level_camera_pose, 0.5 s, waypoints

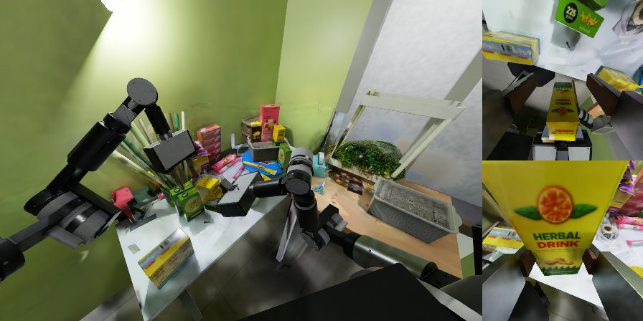R -87 405 362, -74 57 37, 45 0 89, 42. L -188 373 412, 26 96 -13, 45 0 89, 61. Base. Head -14 34. Camera 643, 0 57 82, 100 0 0
R478601341426557537545500589042 L453593353526596487545500589061 B500500500 E500500

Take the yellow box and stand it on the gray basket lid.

R479600340426556538545500589036 L453593353526596487545500589062 E500499
